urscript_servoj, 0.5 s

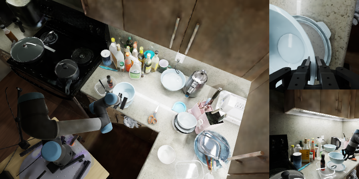R joints -207 -78 119 -146 -75 47, 572 -68 115, 33 11 -94, -89 -29 -35, 7. Camera 232 -497 1392, 35 29 -89, 65 -76 1
servoj([-3.6072, -1.3585, 2.0826, -2.5556, -1.3156, 0.8230])
rq_move(235)

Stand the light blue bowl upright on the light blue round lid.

servoj([-3.5878, -1.3512, 2.0946, -2.5755, -1.3227, 0.8355])
rq_move(255)
